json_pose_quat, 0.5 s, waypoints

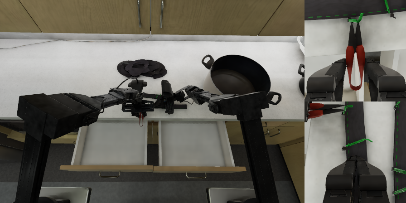R 468 -26 17, -1 75 -66, 100 1 0, 0. L 400 46 32, 1 -13 -99, -1 -99 13, 24. Camera 97 -4 766, 46 -1 -89, 1 -100 1
{"right": {"position": [0.468, -0.026, 0.017], "rotation": [0.295, -0.641, -0.647, -0.288], "gripper": 0.000}, "left": {"position": [0.400, 0.046, 0.032], "rotation": [0.063, 0.998, -0.004, 0.003], "gripper": 0.024}}

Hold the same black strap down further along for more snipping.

{"right": {"position": [0.464, -0.029, 0.011], "rotation": [0.295, -0.644, -0.649, -0.278]}, "left": {"position": [0.402, 0.046, 0.025], "rotation": [0.058, 0.998, -0.001, 0.001]}}
